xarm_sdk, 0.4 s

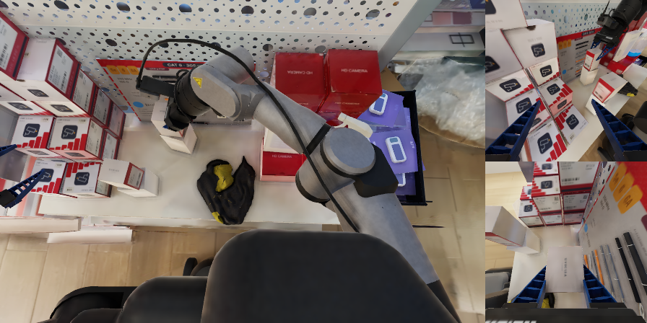R 446 236 205, 4 62 -79, 100 -7 0, 50. L 291 534 271, 75 -52 -42, -57 -82 0, 98. Camera 145 21 838, 28 1 -96, 4 -100 0
right.set_servo_cartesian([446.4, 235.6, 205.3, 179.9, -38.1, 86.0])
right.set_gripper_position(422)
left.set_servo_cartesian([291.1, 533.8, 270.5, -179.9, -65.3, -34.9])
left.set_gripper_position(823)

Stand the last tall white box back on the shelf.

right.set_servo_cartesian([446.7, 235.8, 204.0, 180.0, -38.1, 85.9])
right.set_gripper_position(775)
left.set_servo_cartesian([291.0, 533.7, 270.4, -179.9, -65.3, -34.9])
left.set_gripper_position(831)
